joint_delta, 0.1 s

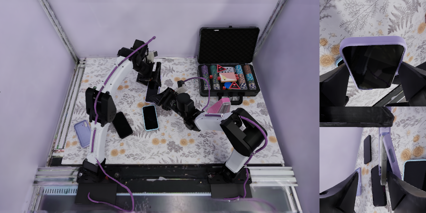R joints 41 98 44 43 -1 59, 340 41 157, 72 66 -19, 22 -49 -85, 46. L joints -22 130 129 -66 23 -11, 430 50 160, 18 -51 -84, -32 -84 44, 75. Camera -171 6 965, 50 1 -87, 1 -100 -1

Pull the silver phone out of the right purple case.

R493527501515489500474 L500500500500500500458
